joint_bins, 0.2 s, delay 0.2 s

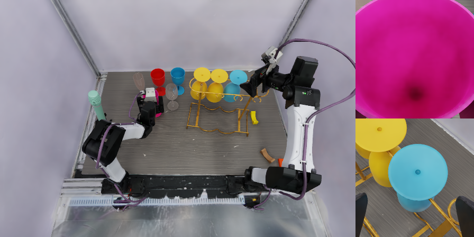R joints -14 74 90 -45 -50 -30, 342 -265 391, 73 61 -31, 67 -73 12, 86. L joints -27 97 39 41 -28 -8, 424 172 115, 96 4 -27, 4 -100 -1, 76. Camera -162 11 973, 49 2 -87, -1 -100 -3

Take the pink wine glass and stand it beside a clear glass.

128 128 127 127 128 127 255 128 127 127 128 128 128 180
